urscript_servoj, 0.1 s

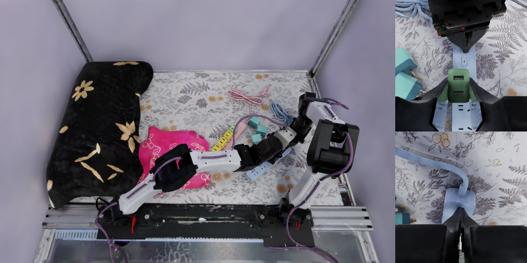R joints -13 104 70 -55 1 26, 291 -360 41, 2 -2 -100, -63 -77 0, 0. L joints -71 137 107 2 -16 -10, 252 -295 81, 54 -71 -45, -79 -61 0, 27. Camera -181 3 952, 51 2 -86, 1 -100 -2
servoj([-0.2350, 1.8199, 1.2282, -0.9595, 0.0198, 0.4586]) # right
rq_move(255) # right
servoj([-1.2319, 2.3915, 1.8649, 0.0333, -0.2807, -0.1714]) # left
rq_move(177) # left

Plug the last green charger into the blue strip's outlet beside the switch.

servoj([-0.2338, 1.8389, 1.2069, -0.9107, 0.0262, 0.4682]) # right
servoj([-1.2314, 2.4188, 1.8923, 0.0344, -0.2753, -0.1675]) # left
rq_move(255) # left
